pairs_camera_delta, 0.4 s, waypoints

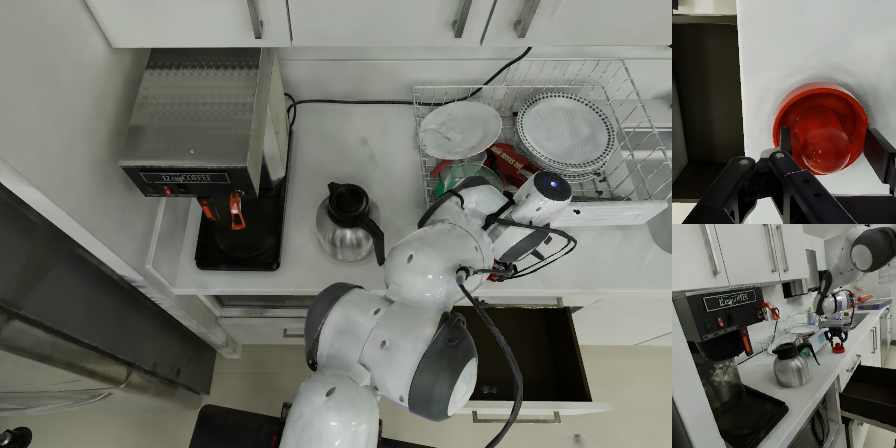R 387 89 1057, 2 45 89, 0 -89 45, 57. Camera 1023, -1 -45 -89

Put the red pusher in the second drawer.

position x=-1 y=+1 z=-2 grip=-53
